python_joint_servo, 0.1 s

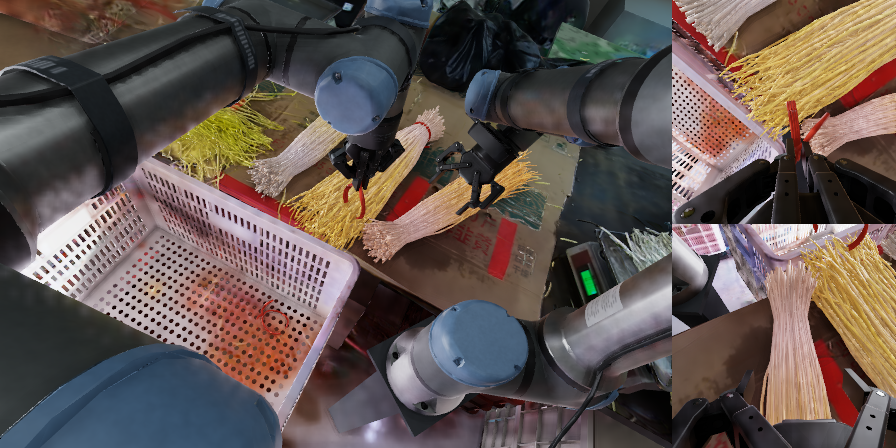R joints -125 -95 -122 -78 117 -137, 274 -518 101, -5 59 -81, 100 8 0, 87. L joints -140 -119 -74 -78 86 -42, 323 -310 190, -6 -5 -100, -15 -99 6, 9. Camera 9 1 690, 42 -38 -83, -46 -87 17
right.servo_j([-2.177, -1.655, -2.130, -1.368, 2.050, -2.382])
right.gripper.move(0.087)
left.servo_j([-2.443, -2.076, -1.287, -1.355, 1.500, -0.736])
left.gripper.move(0.009)

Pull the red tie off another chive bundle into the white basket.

right.gripper.move(0.088)
left.servo_j([-2.347, -1.963, -1.448, -1.326, 1.503, -0.491])
left.gripper.move(0.000)
